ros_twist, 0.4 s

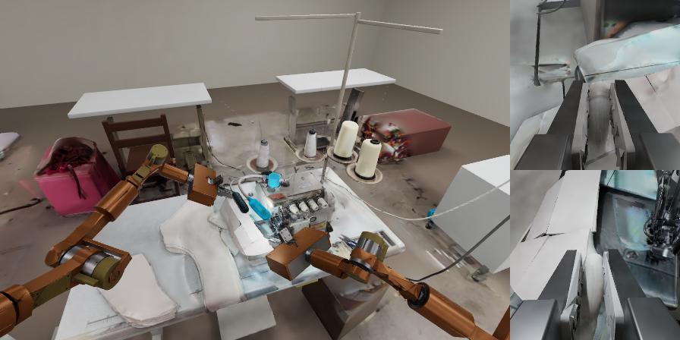R 583 -57 141, 68 54 -50, 62 -78 1, 8. L 786 91 153, 11 -84 -53, -99 -14 1, 8. Base. Camera 113 0 743, 81 0 -58, 0 -100 0

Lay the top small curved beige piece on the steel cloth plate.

right_twist: {linear: {x: 0.016, y: -0.055, z: -0.017}, angular: {x: 0.02, y: 0.00, z: 0.02}}
right_gripper: {position: 0.000}
left_twist: {linear: {x: 0.025, y: -0.061, z: -0.024}, angular: {x: 0.01, y: 0.00, z: 0.00}}
left_gripper: {position: 0.000}
cmd_vel: {linear: {x: 0.000, y: 0.000}, angular: {z: 0.000}}
